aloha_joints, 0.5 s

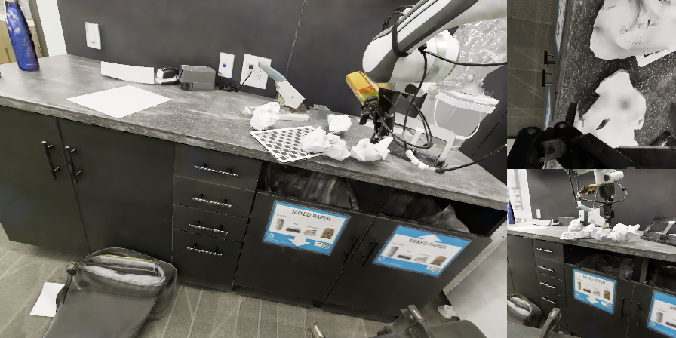R joints 2 20 -16 -108 -5 142 86, 669 -170 114, 20 -19 -96, 97 -6 22, 88. Camera 35 370 368, 81 -25 -53, -18 -97 19
[0.042, 0.355, -0.279, -1.882, -0.089, 2.475, 1.507, 1.00]

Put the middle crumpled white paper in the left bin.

[0.107, 0.445, -0.355, -1.749, -0.135, 2.360, 1.785, 1.00]
